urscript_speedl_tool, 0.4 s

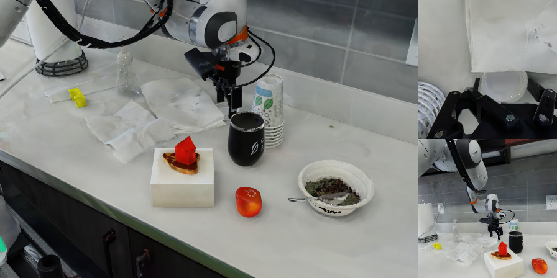R 53 675 1161, 0 100 0, -34 0 94, 81. Camera 687, 0 55 83, 100 -1 0

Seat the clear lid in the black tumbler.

speedl(in_tool([-0.011, 0.002, 0.004, 0.00, 0.00, 0.00]), a=5)
rq_move(141)
